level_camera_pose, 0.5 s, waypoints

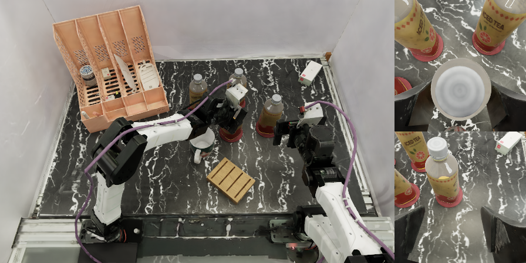R 278 776 475, -9 29 95, 100 -1 10, 91. L 104 824 553, 67 49 55, 63 0 -77, 67. Camera 938, -3 86 51, 100 3 0
R570694369491529595600499510091 L526706388567549555563500423067

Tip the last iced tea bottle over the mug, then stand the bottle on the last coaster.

R569694369491530595599499510091 L526706389568547556563501423091
